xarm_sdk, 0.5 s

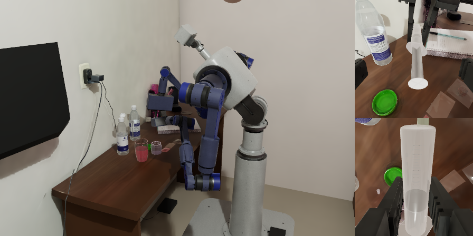R 546 -93 152, 14 11 -98, -76 -63 -18, 17. L 485 -13 176, 61 -72 -34, -77 -64 0, 77. Base. Camera -251 1620 847, 34 -87 -34, -93 -36 0
right.set_servo_cartesian([545.8, -92.7, 152.0, -169.9, -0.1, -50.2])
right.set_gripper_position(181)
left.set_servo_cartesian([484.9, -12.6, 175.7, -179.5, -69.9, -50.4])
left.set_gripper_position(801)
base.move(0.0, 0.0, 0.0)

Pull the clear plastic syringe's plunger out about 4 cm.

right.set_servo_cartesian([545.6, -92.6, 152.0, -169.8, -0.1, -50.1])
right.set_gripper_position(0)
left.set_servo_cartesian([498.0, -1.1, 210.4, -179.5, -69.9, -50.4])
left.set_gripper_position(850)
